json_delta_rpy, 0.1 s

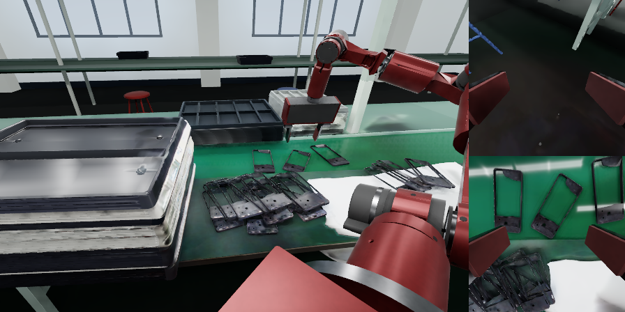R 364 -717 127, 20 -19 -96, -69 -73 0, 92. L 575 406 -357, 75 -2 -66, -2 -100 1, 91. Base. Head -48 30. Camera 67 -39 457, 58 -64 -50, -74 -67 0

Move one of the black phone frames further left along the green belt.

{"base": {"forward": 3.7, "left": -0.7, "turn_left": 0.6}}
